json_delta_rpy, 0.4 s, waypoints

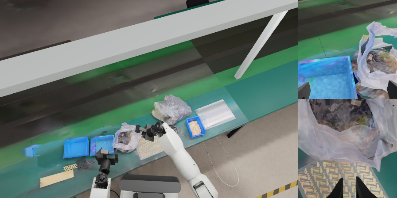R 523 57 134, 4 53 -85, 100 -6 1, 15. L 406 264 173, 92 3 -38, 2 -100 -1, 89. Camera 78 9 1430, 49 2 -87, 6 -100 1

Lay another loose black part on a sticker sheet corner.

{"right": {"position": {"x": 45.5, "y": -153.5, "z": -41.1}, "rotation": {"roll": -5.6, "pitch": 0.7, "yaw": -5.6}, "grip": 0.16}, "left": {"position": {"x": 1.8, "y": -0.7, "z": 1.6}, "rotation": {"roll": -0.3, "pitch": -0.2, "yaw": -0.1}}}
